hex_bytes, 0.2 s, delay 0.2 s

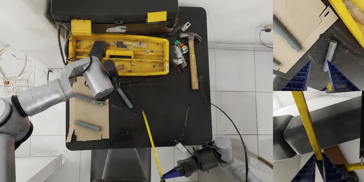R 187 723 -316, -95 7 -29, 14 97 -22, 18. L -40 794 43, 9 99 -10, 72 0 69, 41. Camera 870, 10 99 7, 100 -10 0

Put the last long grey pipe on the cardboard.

800800800800800800FFF7B587B86F8097F687D975
